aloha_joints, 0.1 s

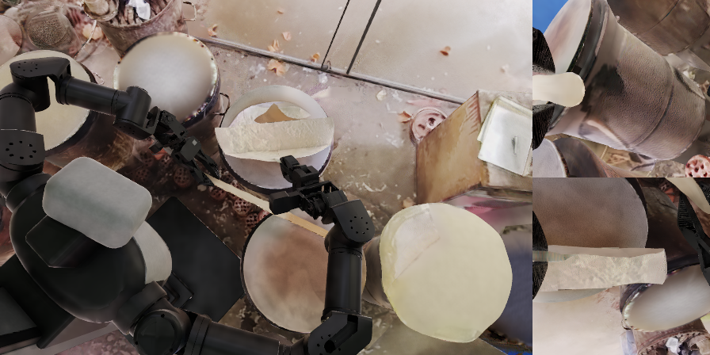R joints 89 -118 -76 -94 -5 -31 33, 481 -119 226, 19 72 -66, 51 50 70, 9. L joints -50 62 -77 -118 -113 -32 21, 313 27 97, -2 -79 -61, 89 26 -38, 27. Camera 218 -292 1262, 18 17 -97, 68 -73 0
[-0.875, 1.075, -1.339, -2.055, -1.974, -0.556, 0.374, 0.30, 1.547, -2.063, -1.319, -1.642, -0.094, -0.547, 0.576, 0.10]

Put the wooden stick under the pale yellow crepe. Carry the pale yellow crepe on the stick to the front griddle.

[-0.894, 1.048, -1.349, -2.044, -2.019, -0.562, 0.416, 0.00, 1.561, -2.045, -1.307, -1.651, -0.079, -0.555, 0.567, 0.00]
